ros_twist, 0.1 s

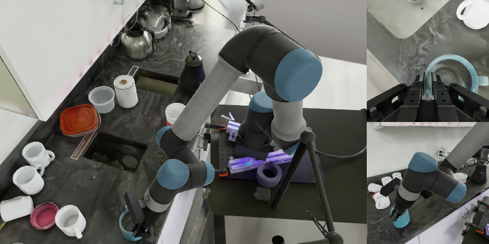R 299 564 95, 34 37 -87, 69 -73 -4, 11. Camera 62 809 1018, 20 -60 -78, -95 -32 0

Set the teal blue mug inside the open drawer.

twist: {linear: {x: 0.258, y: -0.224, z: 0.173}, angular: {x: 0.02, y: -0.07, z: -0.58}}
gripper: {position: 0.000}
